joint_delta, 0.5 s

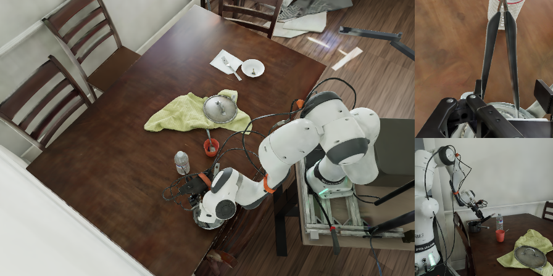R joints 20 19 -1 -126 -55 143 -64, 568 113 134, 32 -43 -84, -78 -62 1, 66. Camera 502 484 1363, 3 -46 -89, -100 -7 0

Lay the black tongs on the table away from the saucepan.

R498529494521491510522452
